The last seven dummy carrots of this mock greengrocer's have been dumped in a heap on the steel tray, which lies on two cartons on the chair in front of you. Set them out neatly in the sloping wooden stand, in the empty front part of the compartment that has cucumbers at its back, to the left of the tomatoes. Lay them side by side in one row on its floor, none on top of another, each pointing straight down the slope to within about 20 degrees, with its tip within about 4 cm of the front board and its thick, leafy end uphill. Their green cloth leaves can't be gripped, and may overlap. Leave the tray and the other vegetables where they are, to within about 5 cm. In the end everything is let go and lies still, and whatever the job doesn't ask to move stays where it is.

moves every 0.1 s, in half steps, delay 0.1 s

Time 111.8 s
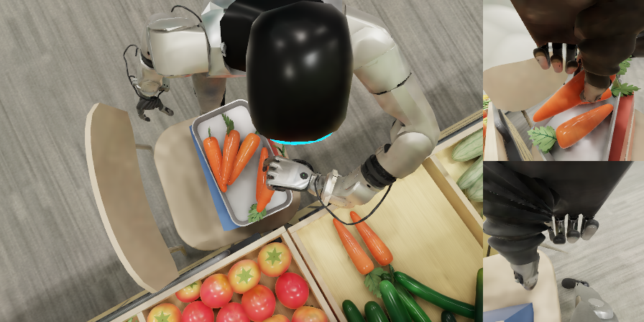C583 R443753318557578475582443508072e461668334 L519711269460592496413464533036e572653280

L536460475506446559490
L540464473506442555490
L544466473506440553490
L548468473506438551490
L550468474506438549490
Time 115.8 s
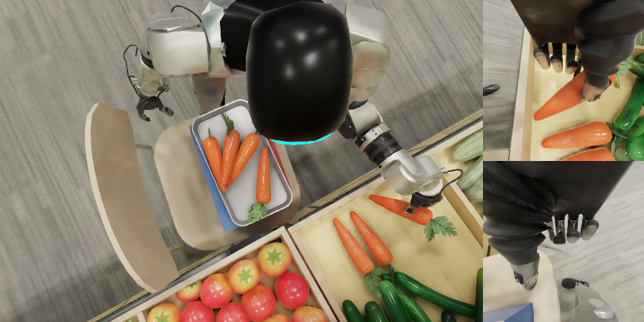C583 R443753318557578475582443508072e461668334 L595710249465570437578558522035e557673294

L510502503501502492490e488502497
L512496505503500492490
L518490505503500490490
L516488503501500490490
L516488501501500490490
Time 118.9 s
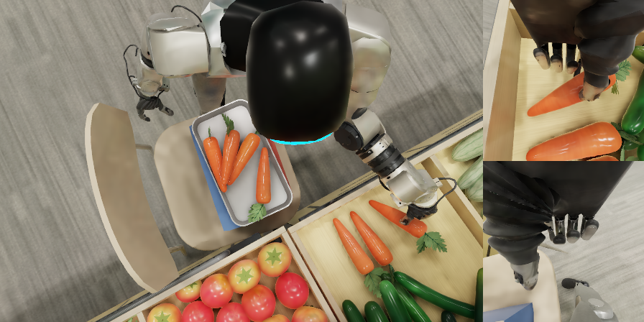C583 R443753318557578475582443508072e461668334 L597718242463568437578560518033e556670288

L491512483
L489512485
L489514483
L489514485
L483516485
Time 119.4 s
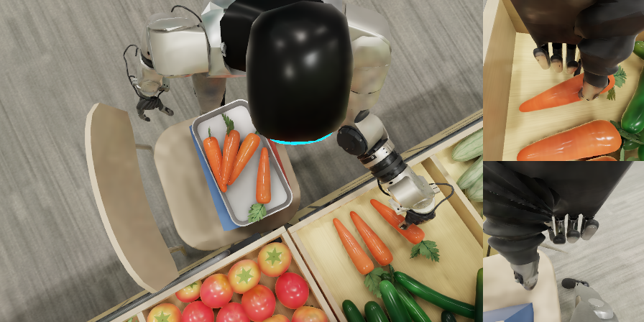C583 R443753318557578475582443508072e461668334 L596720239463568437578559519032e557668286

L500500500500500500490
L500500500
L496500502
L496502502
L496502500
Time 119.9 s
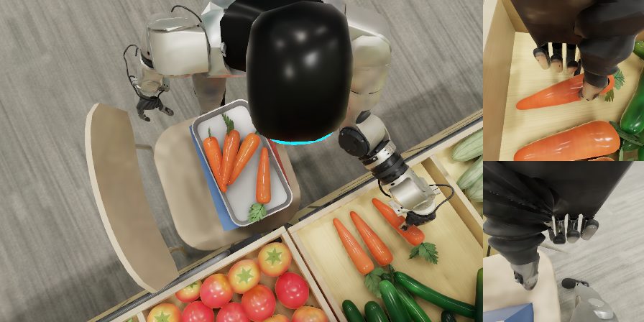C583 R443753318557578475582443508072e461668334 L597720238464568437578559519032e558668285

L496502500
L496502500502500502504
L490502497506496494500
L486502495509494487490
L482504493511494481490
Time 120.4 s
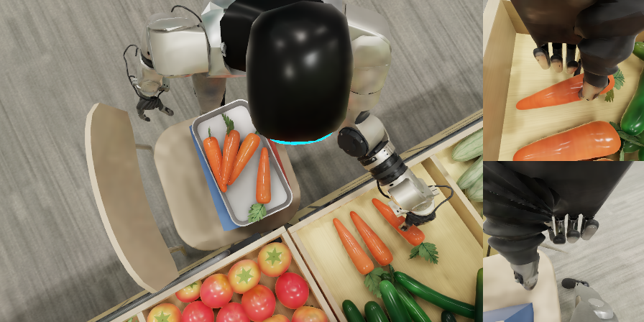C583 R443753318557578475582443508072e461668334 L596720238467571437580557521032e557667285

L480504493511494481490
L481504491511494481504
L481504491511494481500
L481504491511496481490
L479506488511496481490
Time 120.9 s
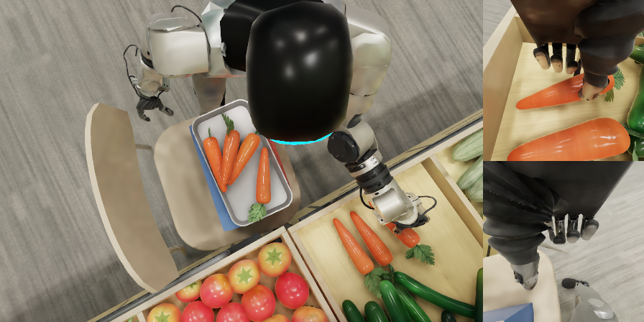C583 R443753318557578475582443508072e461668334 L594720237482580443586541531032e552666281

L479506488511496483490
L479510488509496485504
L481514489505498490500
L481518489502498494490
L480518495
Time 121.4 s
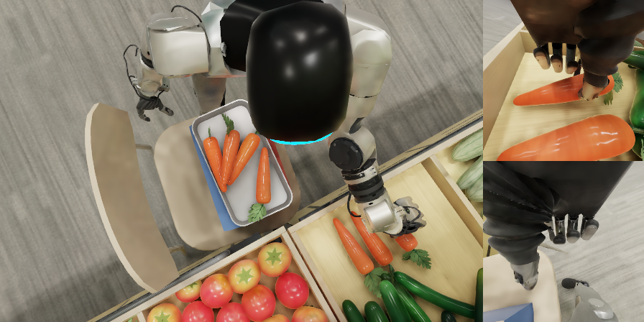C583 R443753318557578475582443508072e461668334 L593720235498586449590523537032e551662278

L478518498500502506504
L480516501499502510500
L480516501499502510500
L480516501501502510490
L480516501501502510490
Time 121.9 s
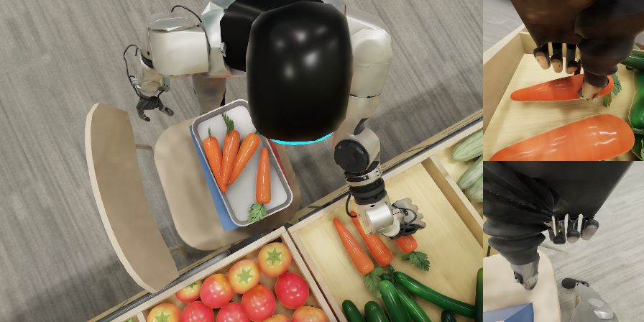C583 R443753318557578475582443508072e461668334 L593720235501586450590520538031e553661277

L480516501501502510504
L480516501499502510500
L480516501499502510500
L480516501499502510500
L482510499497506512500
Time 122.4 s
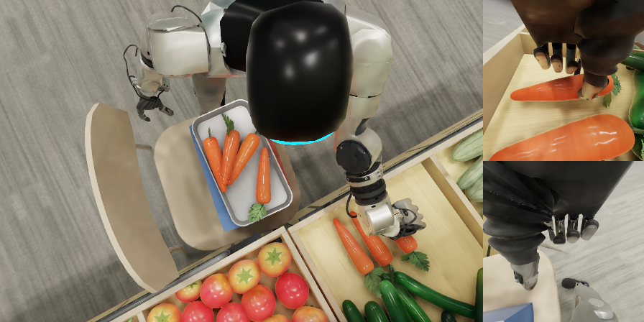C583 R443753318557578475582443508072e461668334 L593720235502587450590520538031e553661277

L484502497495508514500
L480502495493512518500
L471504490494516522500
L467506488492518523500
L463506485492520525500
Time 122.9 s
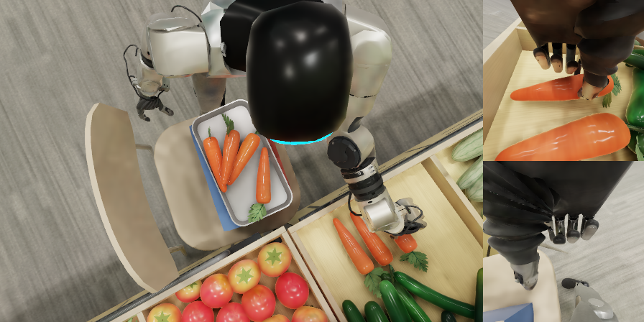C583 R443753318557578475582443508072e461668334 L593720235493585447590528533031e550663279

L461506485490518525500
L457508483492518525500
L459508483492516523500
L457512483492516523500
L461512485495514520500
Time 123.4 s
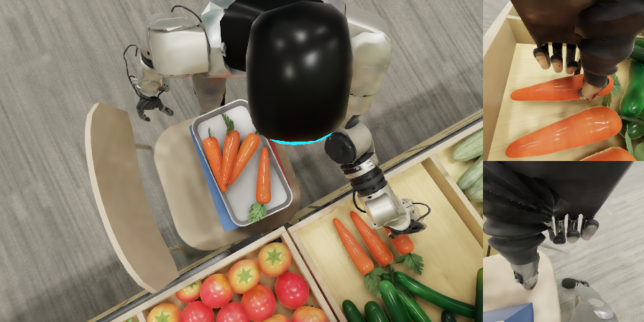C583 R443753318557578475582443508072e461668334 L591720234481581445589538524031e550665281

L461510485495512516500
L461510485495510514500
L463510485495508514500
L463510485497508514500
L463510485497508514500
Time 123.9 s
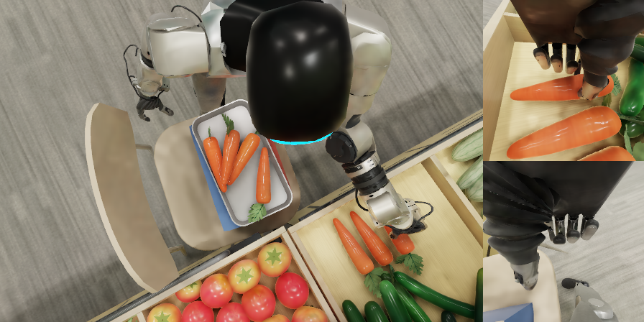C583 R443753318557578475582443508072e461668334 L592720234478580445589539522031e551666281

L461510485497508514500
L461510485495508514500
L461510485495508514500
L471504490498504506514
L478500496502498500507
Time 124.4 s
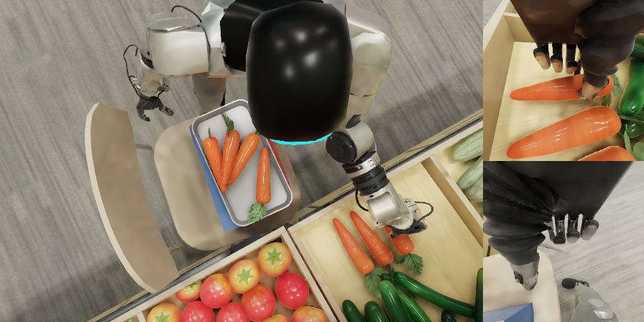C583 R443753318557578475582443508072e461668334 L591720234478580445589540522032e551666281

L476500496502498500514
L480498495502500502511
L486488493498502500507
L495478492
L497456490
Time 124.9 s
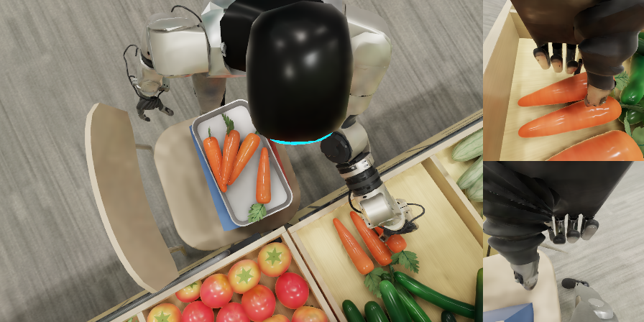C583 R443753318557578475582443508072e461668334 L587720234477581446588541523044e548666281

L499440492
L494446494507520492500
L492462495515538483500
L484478495518556469500
L480480495513566461500
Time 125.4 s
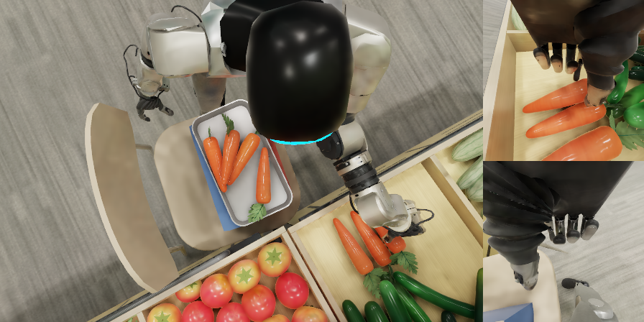C583 R443753318557578475582443508072e461668334 L586713235475585454593535514044e548668284

L471480490505572458500
L463478485501574460500
L455480485495574462500
L451484488493576463500
L442486492489576465500
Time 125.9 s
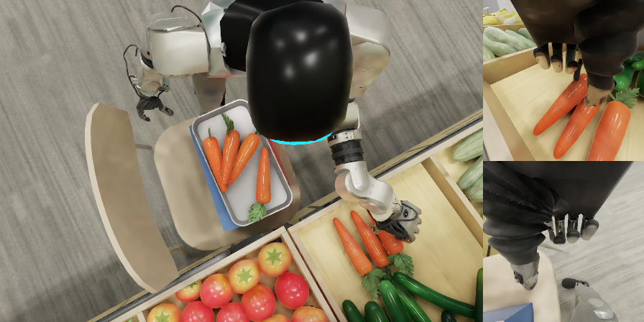C583 R443753318557578475582443508072e461668334 L582712236483594471594507467044e549675298

L436488495488578467500
L432490499484576471500
L432490501482576473500
L423494506482574479500
L419498510483574481500
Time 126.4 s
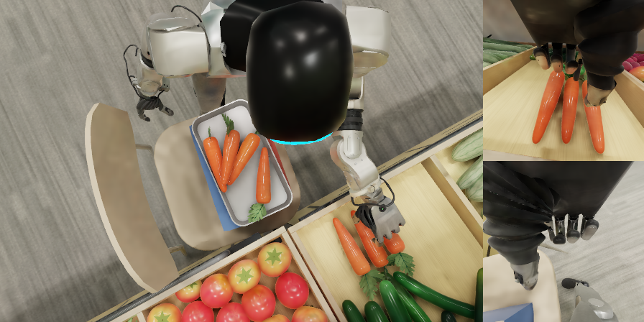C583 R443753318557578475582443508072e461668334 L569712238491596473560483422044e555678314

L417500516483574485500
L416502520485574487500
L414502526487572489500
L414502528487570489500
L411506534489568487500
